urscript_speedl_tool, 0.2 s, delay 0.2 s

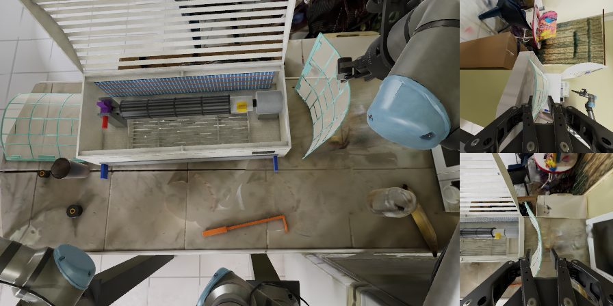R 241 501 269, 0 97 25, 100 -1 4, 45. L -857 777 286, 91 31 28, 30 -95 9, 36. Camera 852, -5 98 21, 100 5 0

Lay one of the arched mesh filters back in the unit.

speedl(in_tool([-0.002, -0.005, 0.036, 0.01, 0.04, -0.03]), a=5) # right
rq_move(123) # right
speedl(in_tool([0.000, 0.000, 0.000, 0.00, 0.00, 0.00]), a=5) # left
rq_move(150) # left
